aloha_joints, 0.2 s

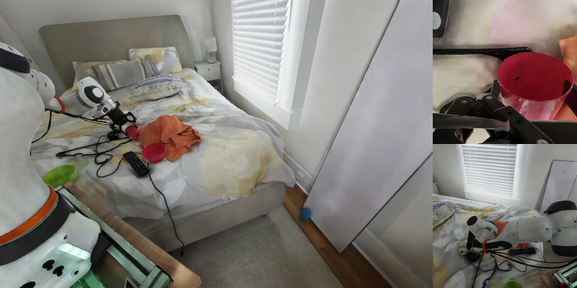R joints 79 83 -48 -62 35 122 154, 510 -521 18, -29 -22 -93, -35 -88 31, 73. Camera -425 -42 527, 46 -67 -59, -86 -51 -8
[1.371, 1.445, -0.839, -1.077, 0.609, 2.128, 2.694, 0.82]

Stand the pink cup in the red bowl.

[1.353, 1.481, -0.847, -1.029, 0.621, 2.140, 2.700, 0.38]
